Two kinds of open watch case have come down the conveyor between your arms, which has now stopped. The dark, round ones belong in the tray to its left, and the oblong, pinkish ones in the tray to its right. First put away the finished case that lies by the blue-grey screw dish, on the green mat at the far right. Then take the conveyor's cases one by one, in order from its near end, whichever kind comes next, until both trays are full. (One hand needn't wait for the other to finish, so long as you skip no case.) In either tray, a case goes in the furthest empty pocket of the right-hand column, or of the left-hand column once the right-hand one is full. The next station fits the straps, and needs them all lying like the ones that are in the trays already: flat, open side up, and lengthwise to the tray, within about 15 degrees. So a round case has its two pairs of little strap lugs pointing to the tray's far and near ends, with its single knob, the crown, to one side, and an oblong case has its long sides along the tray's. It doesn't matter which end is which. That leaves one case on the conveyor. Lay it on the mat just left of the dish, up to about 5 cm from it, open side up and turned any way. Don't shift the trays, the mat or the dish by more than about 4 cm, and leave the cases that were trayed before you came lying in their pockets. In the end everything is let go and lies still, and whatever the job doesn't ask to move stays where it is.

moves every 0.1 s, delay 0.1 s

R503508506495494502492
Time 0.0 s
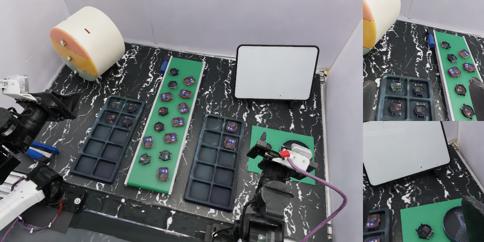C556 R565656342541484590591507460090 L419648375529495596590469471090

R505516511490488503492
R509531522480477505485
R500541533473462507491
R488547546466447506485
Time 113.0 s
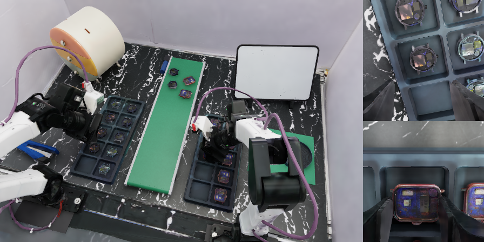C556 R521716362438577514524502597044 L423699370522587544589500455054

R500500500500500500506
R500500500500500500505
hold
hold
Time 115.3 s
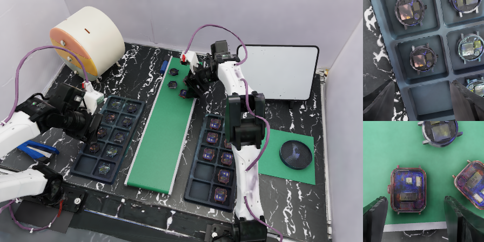C556 R504707426425562522529500596056 L423699370522587544589500455054

R492484498500498505500
R493487499501498504500
R493487499501498504500
R494488499501499503500
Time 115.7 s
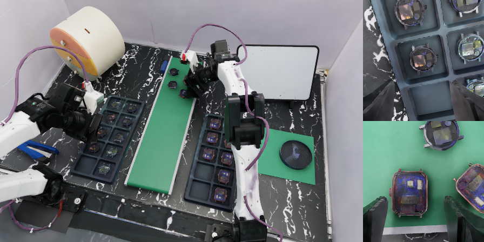C556 R504706426424561521528502596056 L423699370522587544589500455054

R495490500
R497493500
R498494500
R500494501
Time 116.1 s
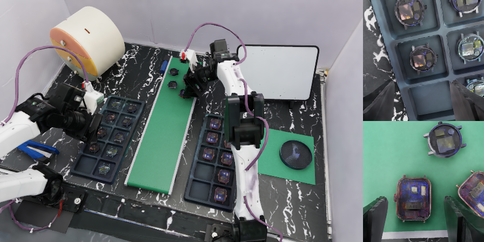C556 R502705426422559520527503596056 L423699370522587544589500455054

R501495501
R501495501
R501495501
R501495501
R501495501
R501495501
R501496501
R501497501
hold
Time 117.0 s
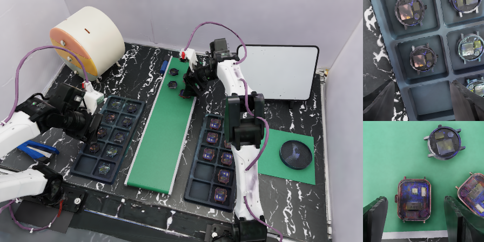C556 R502703426422559521527502596056 L423699370522587544589500455054

R501502500
R501503500
R501503500
R501504500
R501503500
R498505499
R496506498499499499500
R496510498
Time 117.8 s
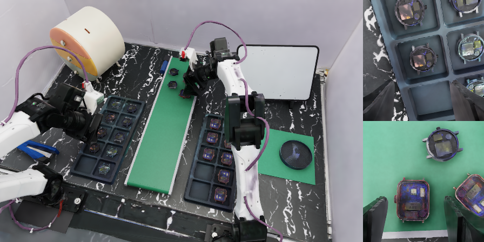C556 R502703426422558521527502596056 L423699370522587544589500455054

R496511498
R497516498
R498521499
R499520499
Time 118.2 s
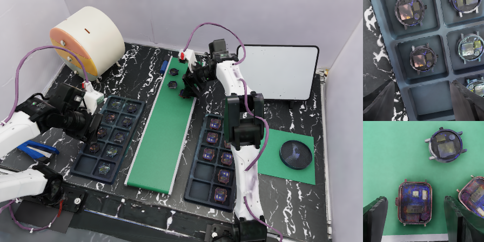C556 R501705425421559520527502596056 L423699370522587544589500455054

R499516501
R499512501
R499510501
R499510500
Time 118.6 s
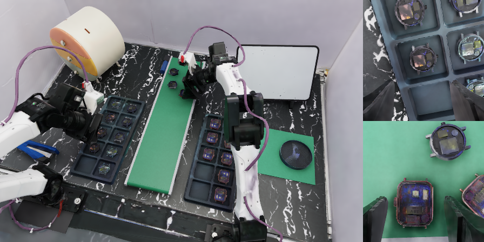C556 R501707425421558521527502596056 L423699370522587544589500455054

R499510499
R499510499
R499510498
R499510499
R499509499
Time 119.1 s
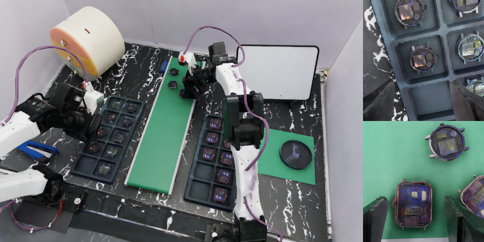C556 R501707426421558521527501596056 L423699370522587544589500455054

R500508499
R501507500
R501507500
R501507500
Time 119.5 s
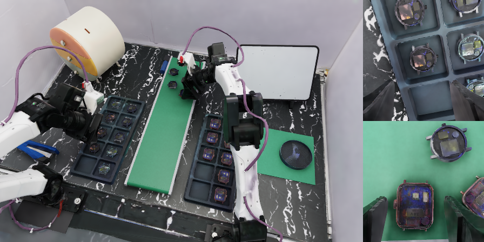C556 R501708425422559521526501596056 L423699370522587544589500455054

R501506499
R501506500
R501504500
hold
hold
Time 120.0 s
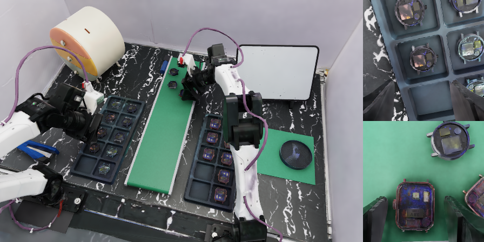C556 R501710425422559520526502596056 L423699370522587544589500455054

R500498500
R500498500
R500498500
R500498500
R500498500
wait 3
R500498500501500501467 L507500507
R500498500501500501467 L514500514501500499500
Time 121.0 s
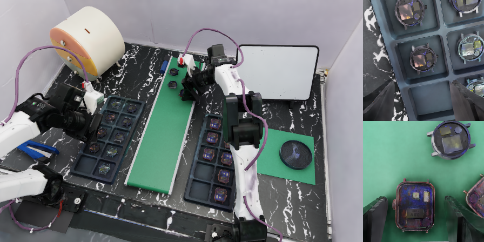C556 R501710425422559520526503596052 L423699370522587543589500455054

R500498500501500501475 L527499528502499499500
R500496500501500500488 L538496540504498497500
R500496500500500500488 L549493553507497496500
R500496499500500500488 L556492562508496495500
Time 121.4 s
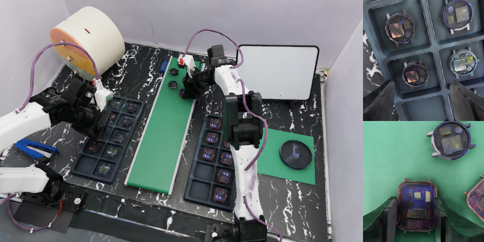C556 R501710425422559520526502596036 L430701376521589541589500454054

R500476501502500500490 L562492568509495495500
R500456502504500500490 L566492573510495495500
R502447491504506500490 L569492575510495495500
R504441482505513501490 L569492575510495495500
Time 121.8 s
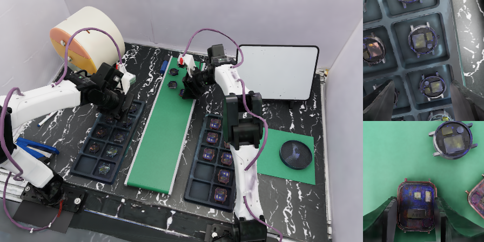C556 R501709425422559520526503596036 L448701394522587545589500455054

R509445460505525501490 L569493574509495495500
R512448453507535502490 L567494571508495496500
R514459446509546502490 L562497566507495497500
R514466447510553503490 L558502561506495498500
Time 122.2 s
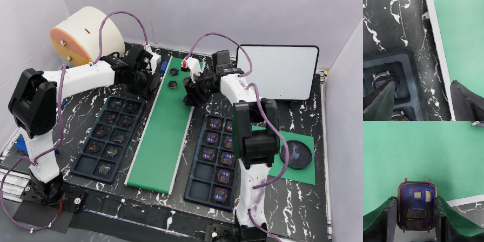C556 R504700409427562529541506591036 L467701414525583551590500456054

R517475444510560504490 L548509551504496499500
R522478442509565505490 L541514544502496500500
R526480442509567505490 L530517532501496502500
R530481440508569506490 L523515524500497502500
